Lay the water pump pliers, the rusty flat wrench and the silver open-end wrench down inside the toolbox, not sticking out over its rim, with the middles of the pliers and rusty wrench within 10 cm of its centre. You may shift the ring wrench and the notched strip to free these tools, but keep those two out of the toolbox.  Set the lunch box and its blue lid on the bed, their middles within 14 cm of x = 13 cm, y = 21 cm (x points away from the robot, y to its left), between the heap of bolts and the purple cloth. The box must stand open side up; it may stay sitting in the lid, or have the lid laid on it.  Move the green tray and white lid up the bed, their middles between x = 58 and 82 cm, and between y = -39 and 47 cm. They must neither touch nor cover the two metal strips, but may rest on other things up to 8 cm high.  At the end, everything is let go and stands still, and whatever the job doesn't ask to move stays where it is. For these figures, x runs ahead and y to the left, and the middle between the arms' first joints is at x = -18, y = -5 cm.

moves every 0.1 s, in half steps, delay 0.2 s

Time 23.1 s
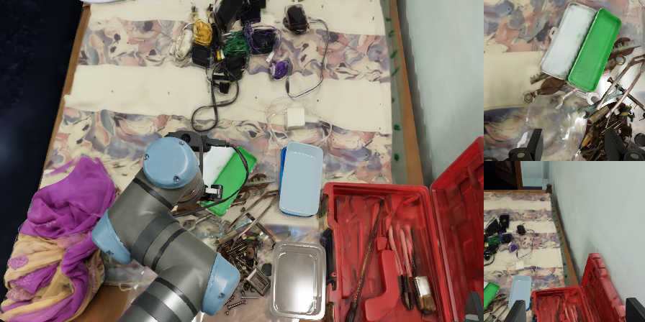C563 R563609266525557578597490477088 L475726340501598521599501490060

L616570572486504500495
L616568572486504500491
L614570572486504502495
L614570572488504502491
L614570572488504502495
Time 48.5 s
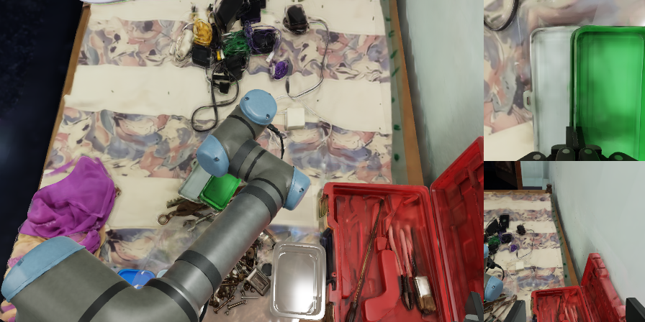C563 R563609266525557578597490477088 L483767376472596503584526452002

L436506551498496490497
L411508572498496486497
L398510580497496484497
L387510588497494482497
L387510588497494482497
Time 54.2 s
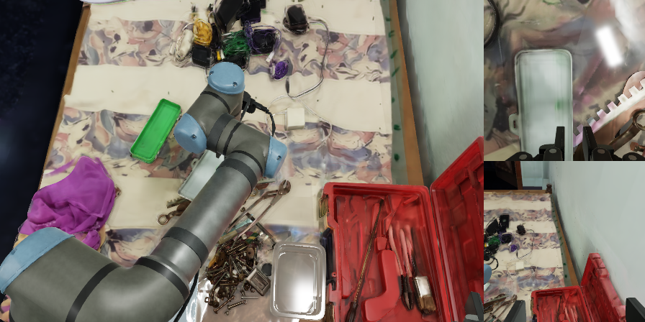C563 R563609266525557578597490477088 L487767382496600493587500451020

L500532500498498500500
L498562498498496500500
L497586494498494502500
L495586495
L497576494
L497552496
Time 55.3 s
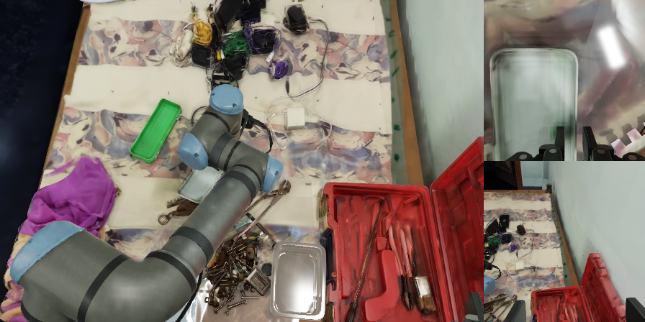C563 R563609266525557578597490477088 L486786381496600492589500454020

L500506498498500500480
L498506498500500500494
L498506498
L498506498
L498492498
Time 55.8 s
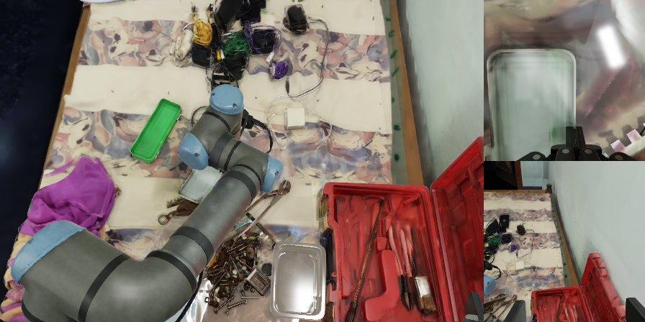C563 R563609266525557578597490477088 L486786381496600492589500454003

L498480498
L498458498
L500440502
L500428502
L500426502
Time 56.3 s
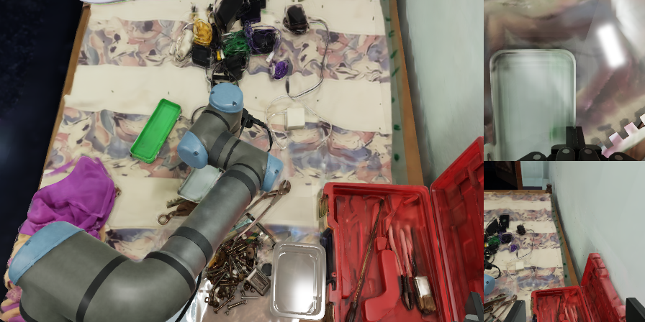C563 R563609266525557578597490477088 L486781381496600492589500454002

L500438502
L500454502
L500476502
L500486502
L500494500
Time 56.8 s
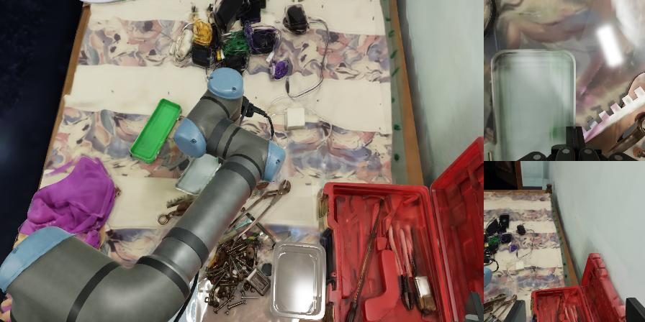C563 R563609266525557578597490477088 L486770381496600492589500454002

L500496500
L500496500
hold
hold
L489498508
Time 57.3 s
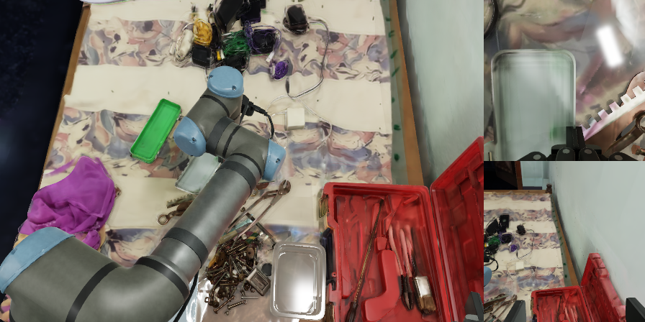C563 R563609266525557578597490477088 L486769381496600492589500454002

L476498516
L451500533502498502498
L432506544
L407508560504498501498
L392506571504498501498
L381508577507496503498
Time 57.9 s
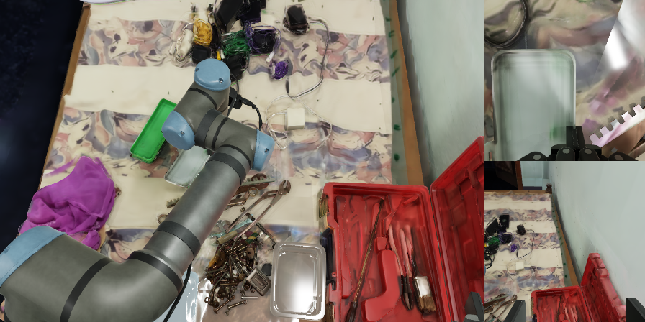C563 R563609266525557578597490477088 L477768387495600493589501454002

L382506579505496503498
L381508577505496503498
L381506577504496501498
L381508577506496501498
L381508577506498501498
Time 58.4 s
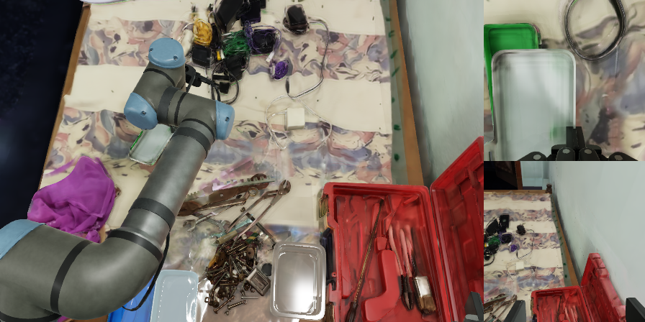C563 R563609266525557578597490477088 L451768405494600498590505457002

L383522575505498503498
L384534572505496503498
L423564550
L458586525
L493588505
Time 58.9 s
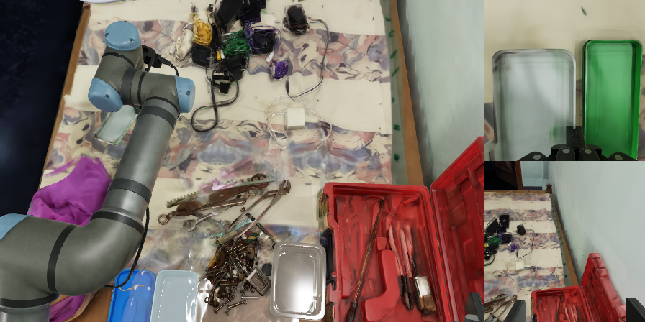C563 R563609266525557578597490477088 L425771422493600503591508460002

L496574501
L500550498
L500538498
L500522498
L500516498
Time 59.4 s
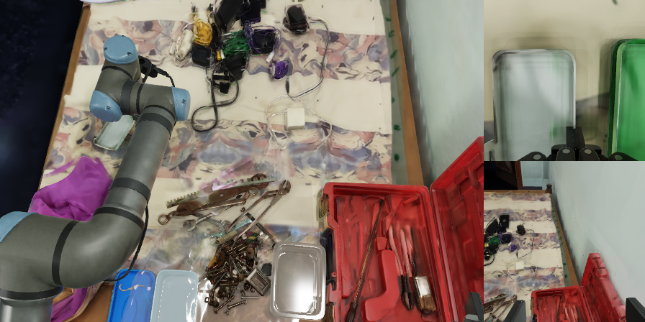C563 R563609266525557578597490477088 L421785424493600503591508460002

L500510498498500500518
L500506498498500500518
L500506498498500500518
L500506498500500500508
L500504500
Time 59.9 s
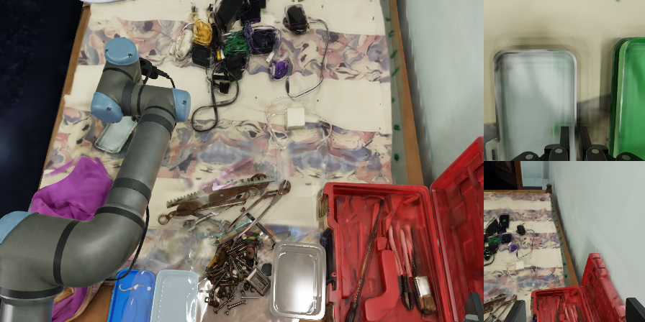C563 R563609266525557578597490477088 L421787424492600503591508460016

hold
hold
hold
hold
L500486500
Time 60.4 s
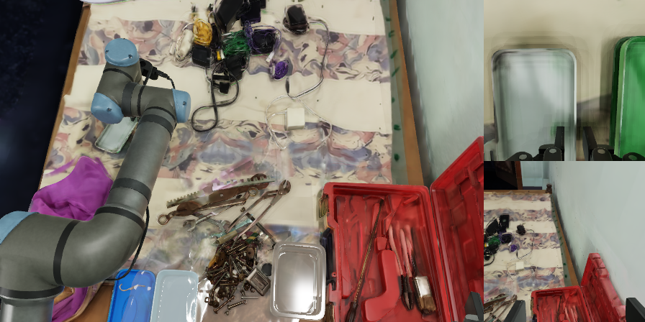C563 R563609266525557578597490477088 L421788424492600503591508460020

L500470500
L503436495500502500500
L507408495
L531396466498512498500
L551398443493520497500
L578430408489532494505
L588462396489536494505
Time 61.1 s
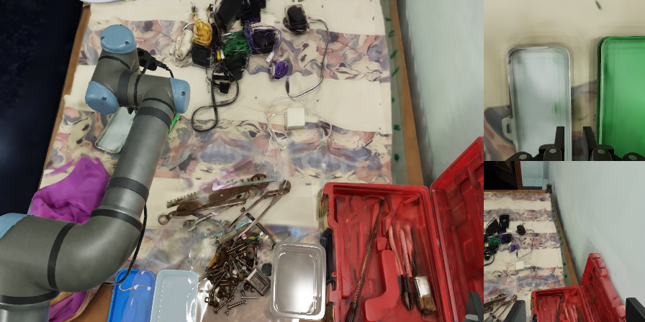C563 R563609266525557578597490477088 L424773420493600501590507456020

L596490384487538494507
L595490389489538494500
L594494387487538494505
L594494387489538494500
L594494387487538494506
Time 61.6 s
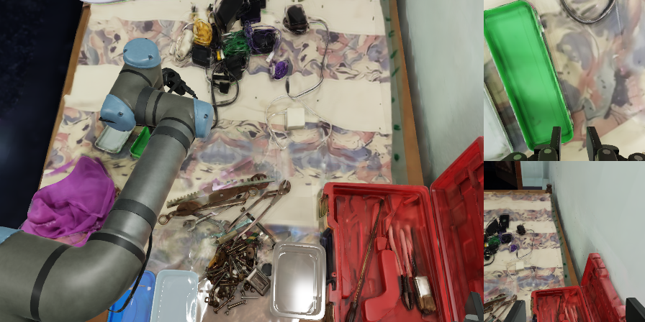C563 R563609266525557578597490477088 L444766396496600493574498433027

L594494387487538494500
L592502387487538494507
L592510387489538494505
L572536413491530495500
L556554434493522497500
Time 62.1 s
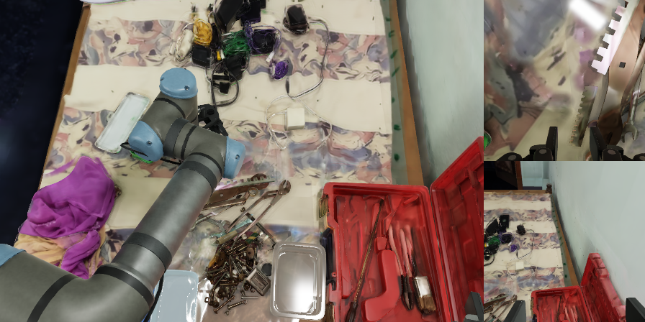C563 R563609266525557578597490477088 L465767370497599483551487415034

L527556469496510499500
L513550484
L502528498
L500514498
hold
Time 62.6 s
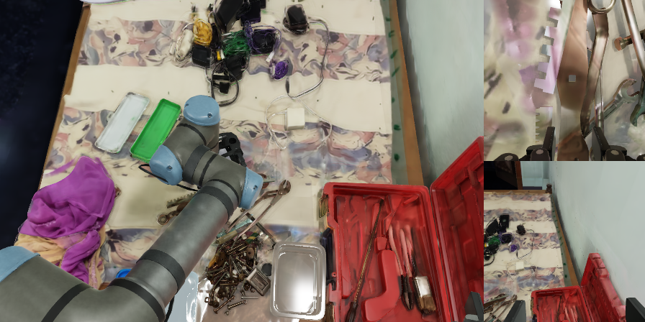C563 R563609266525557578597490477088 L474776360497598480539483410037

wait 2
L504512497
L505526495500502500500
L503538493
L501542492
L499534492
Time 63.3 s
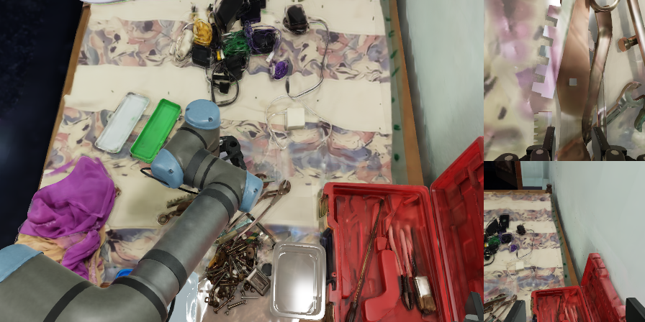C563 R563609266525557578597490477088 L474780359497598480539482409037

L501526494
L502512498
L500506498
L500502498
hold
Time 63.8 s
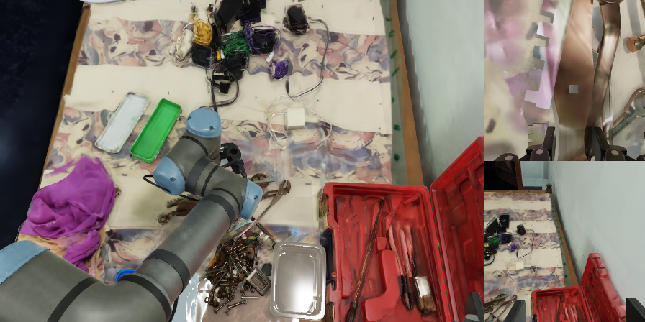C563 R563609266525557578597490477088 L474786358496598480538482409037

hold
hold
L500500500500500500463
L500500500500500500463
L500500500500500500463
L500500500500500500468
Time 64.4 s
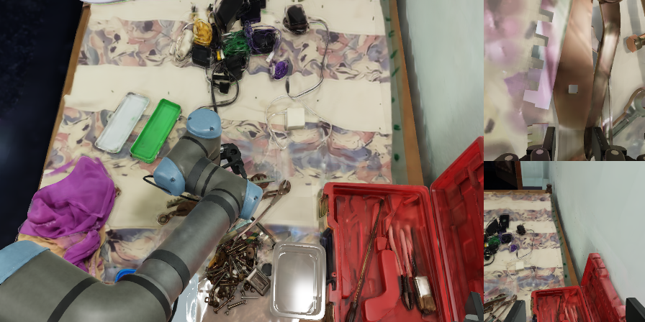C563 R563609266525557578597490477088 L474786358496598480538482409034

L500500500500500500468
L500500500500500500468
L496494511
L493486519498500498490
L491484520489498494490
L496486511478498490490
L499488506472496489490
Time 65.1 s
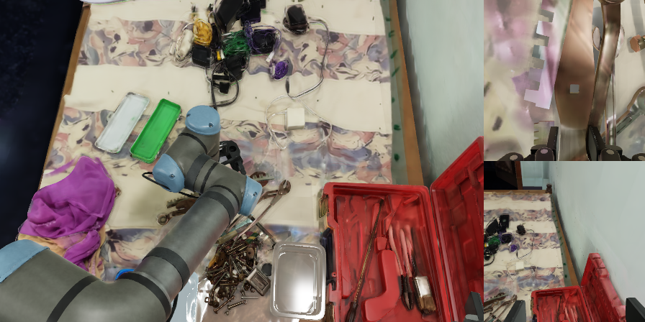C563 R563609266525557578597490477088 L473784360497597478538480410031

L501488504470496489490
L498490502474496490490
L498494502478498490490
L500496502487500494490
L500498502493500497490
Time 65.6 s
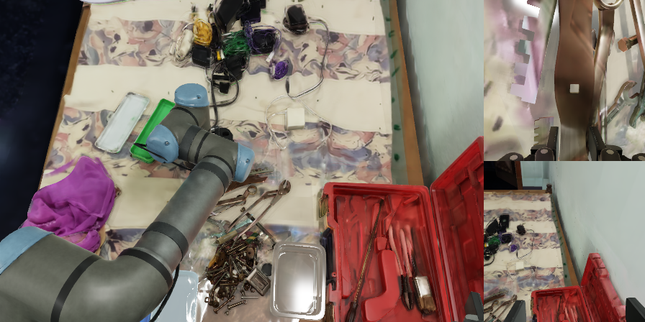C563 R563609266525557578597490477088 L473782361505591459538460417031

hold
hold
hold
L500486500
L500470500
L509434494502498500490
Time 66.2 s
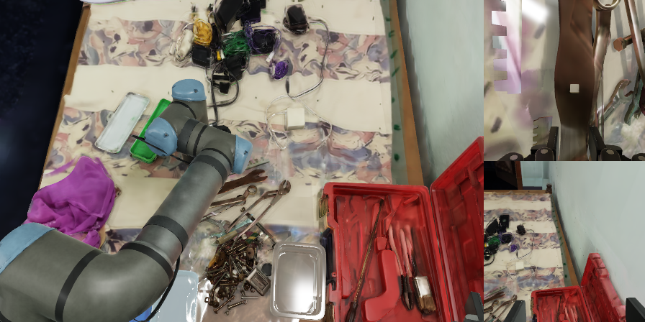C563 R563609266525557578597490477088 L473781361507589455538456418031

L519406493504494501490
L560402472507484505490
L592414456509476507490
L625450436512470508490
L631474433514468510490
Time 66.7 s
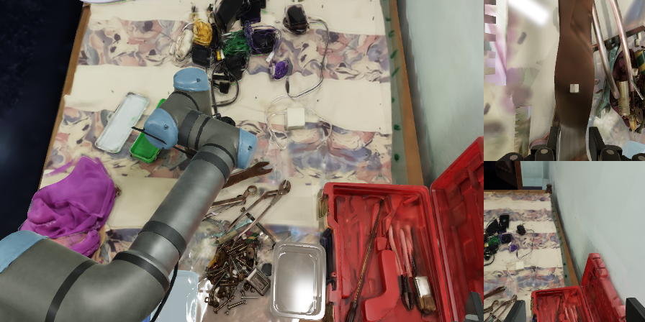C563 R563609266525557578597490477088 L479767358508590458543459420031

L638496430514466510490
L637494432514466510490
L637496432514464510490
L636496430514466510490
L634496431514466510490
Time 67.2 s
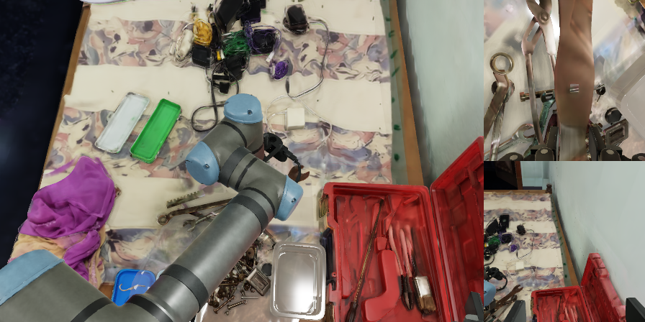C563 R563609266525557578597490477088 L509762343510595469566470431031

L636494430514466510490
L635496433514464510490
L636496430514464510490
L635496433512466510490
L637498432512466510490
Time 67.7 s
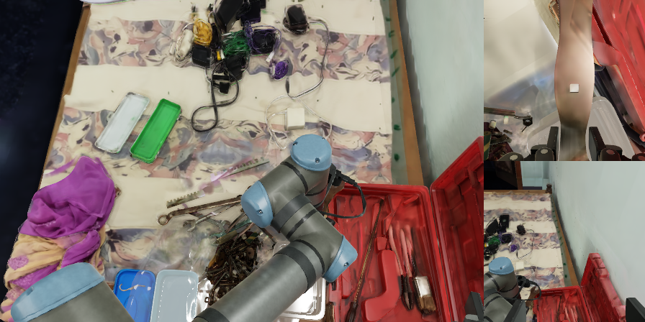C563 R563609266525557578597490477088 L540762327509598482584483449031

L637500432512466510490
L636500430514466512490
L637504432514466512490
L634508431514464512490
L606534445510472509490
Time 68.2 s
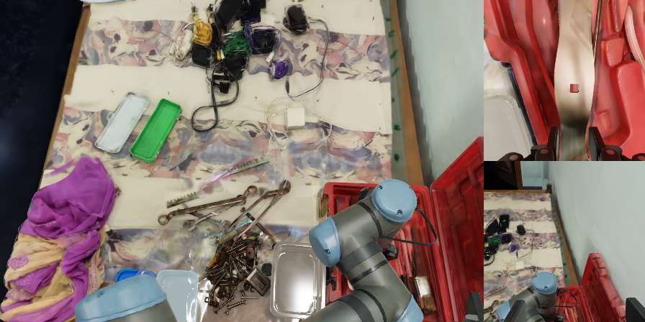C563 R563609266525557578597490477088 L571762312504600494596495472031

L580556458507478505490
L537572481505490503490
L519566491
L500548500
L500534500
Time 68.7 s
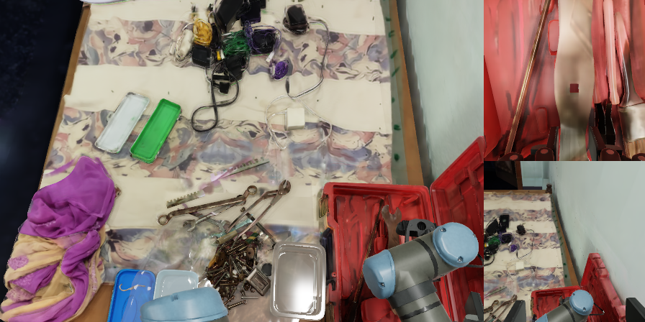C563 R563609266525557578597490477088 L590771302499600501599501490031

L500516500
L500508500
L500502500500500500514
L500500500500500500513
L500500500500500500513
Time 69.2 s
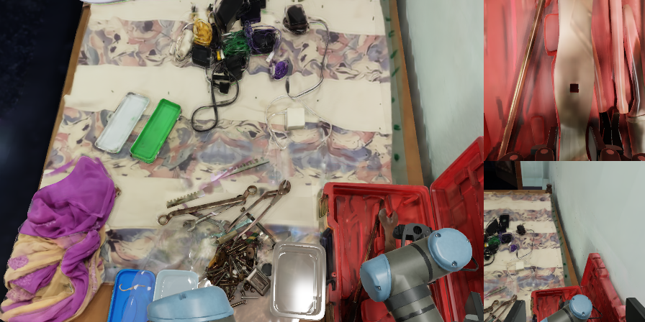C563 R563609266525557578597490477088 L590777302499600501599502490031

L500500500500500500510
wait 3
L500484500
L498468500
L481436507500506500500
L464414514500510498500
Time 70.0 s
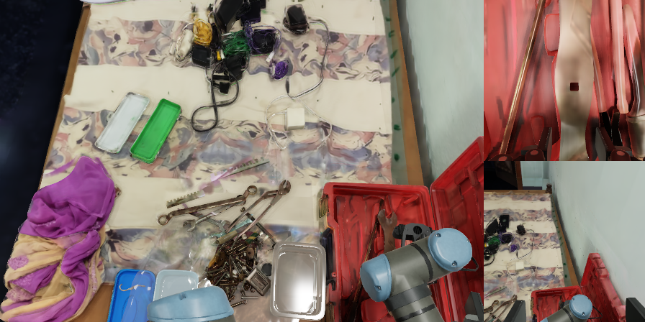C563 R563609266525557578597490477088 L590776302498600501599502490044

L418422532498520498500
L384446544498526500500
L357474555498534500493
L357486557498536500493
L357494557498536500491
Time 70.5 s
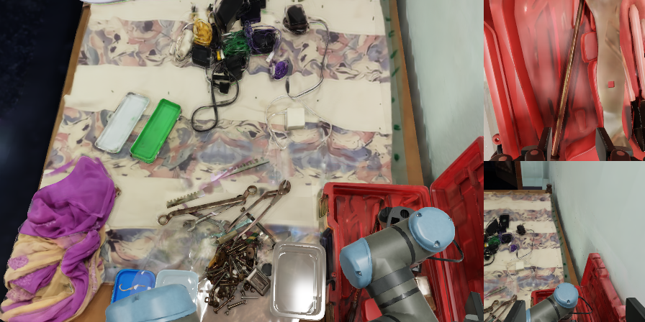C563 R563609266525557578597490477088 L574763307498600500597502476044

L357494555498534500500
L355496555498534500495
L355496557498534500500
L355496557498536500494
L355496555500536500500
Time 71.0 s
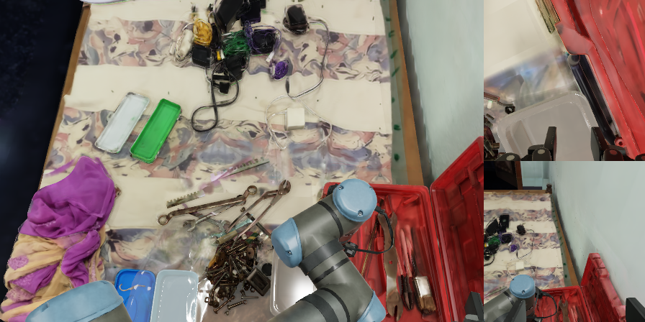C563 R563609266525557578597490477088 L542762320497600498587501451034

L355496555500534500495
L355496557500534500500
L355496557498534500495
L355496555498536500500
L357498555498534500492
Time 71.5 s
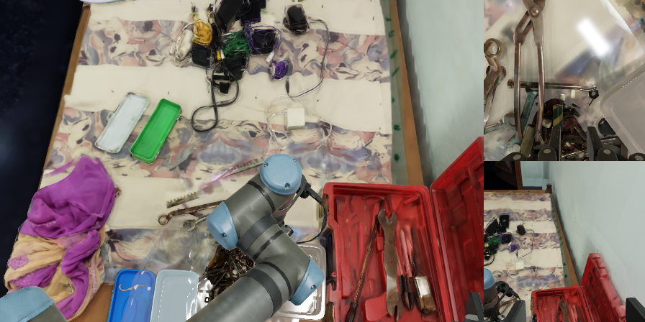C563 R563609266525557578597490477088 L509762333497600498570501429027

L357502555498534500495
L378520547498530500495
L397538540500526500500
L441548522500514500500
L469548511500506502500
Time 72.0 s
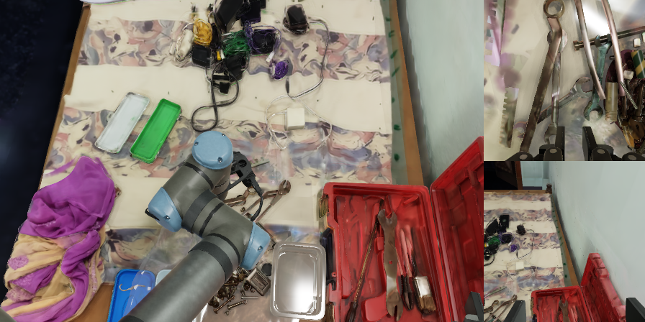C563 R563609266525557578597490477088 L478764344496600497550500413019

L496528501
L498512500
hold
hold
hold
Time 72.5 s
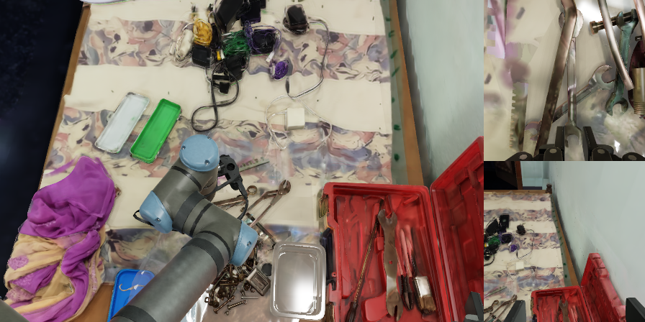C563 R563609266525557578597490477088 L473771347495600498546500411019

L498514498
L497528496500498500500
L497554494
L497570492500494500500
L497570494
L497560496
L498540498
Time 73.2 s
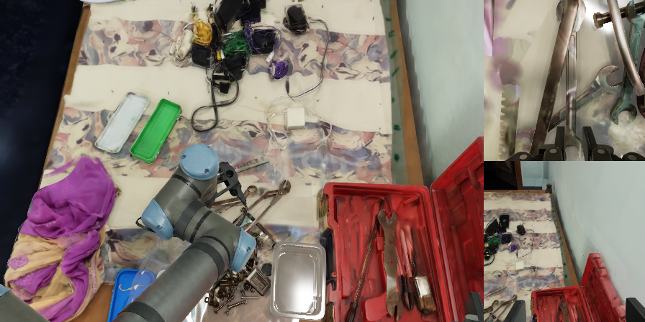C563 R563609266525557578597490477088 L472781345495600498547500412019

L498530498
L500514500
L500508500
hold
L500504500
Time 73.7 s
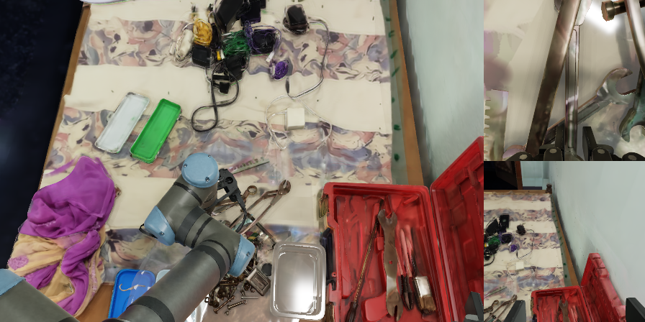C563 R563609266525557578597490477088 L472788345495600498548500412019

L500502500
hold
L500500500500500500480
L500500500500500500480
L500500500500500500480
L500500500500500500488
